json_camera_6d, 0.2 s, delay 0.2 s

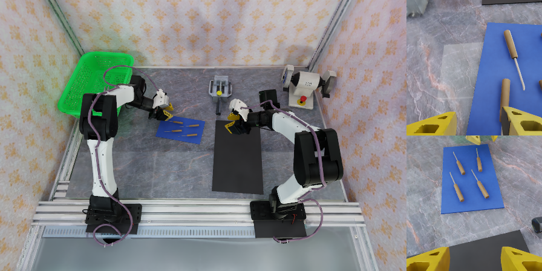R 104 -53 946, -80 6 59, 30 -82 48, 35. L -147 -104 1067, 84 26 48, -3 90 -43, 31. Camera 928, -1 -49 -87
{"right": {"position": [0.104, -0.053, 0.946], "rotation": [-0.517, -0.564, -0.644, 0.298, -0.824, 0.482], "gripper": 0.035}, "left": {"position": [-0.147, -0.104, 1.067], "rotation": [0.542, -0.349, -0.764, -0.029, 0.901, -0.433], "gripper": 0.031}}

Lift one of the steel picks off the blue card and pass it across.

{"right": {"position": [0.104, -0.053, 0.946], "rotation": [-0.517, -0.564, -0.644, 0.298, -0.824, 0.482], "gripper": 0.034}, "left": {"position": [-0.136, -0.079, 1.073], "rotation": [0.521, -0.335, -0.785, -0.194, 0.849, -0.491], "gripper": 0.030}}
